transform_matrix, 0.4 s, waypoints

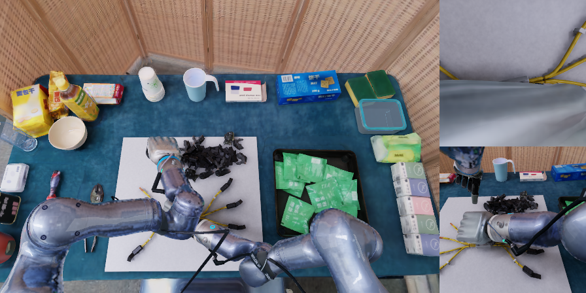R 315 84 27, 1 1 -100, 18 98 1, 10, tips -21 94 110, -38 109 135, -48 81 99, -53 75 77, -67 75 62. L 456 128 91, -16 4 -99, 97 21 -15, 36, tips -1 88 123, 16 121 147, 21 86 90, 34 80 75, 51 84 68. Camera 222 -29 840, 37 1 -93, 1 -100 0
right matrix: -0.984 0.179 0.005 0.315 0.179 0.984 0.007 0.084 -0.004 0.007 -1.000 0.027; gripper: 0.010; thumb: -0.021 0.094 0.110; index: -0.038 0.109 0.135; middle: -0.048 0.081 0.099; ring: -0.053 0.075 0.077; little: -0.067 0.075 0.062
left matrix: -0.197 0.967 -0.163 0.456 0.978 0.206 0.043 0.128 0.075 -0.151 -0.986 0.091; gripper: 0.036; thumb: -0.001 0.088 0.123; index: 0.016 0.121 0.147; middle: 0.021 0.086 0.090; ring: 0.034 0.080 0.075; little: 0.051 0.084 0.068

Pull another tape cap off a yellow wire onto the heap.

right matrix: -0.984 0.179 0.005 0.315 0.179 0.984 0.007 0.084 -0.004 0.008 -1.000 0.027; gripper: 0.009; thumb: -0.021 0.094 0.111
left matrix: -0.520 0.790 -0.325 0.323 0.821 0.567 0.064 0.208 0.235 -0.234 -0.943 0.080; index: 0.016 0.120 0.147
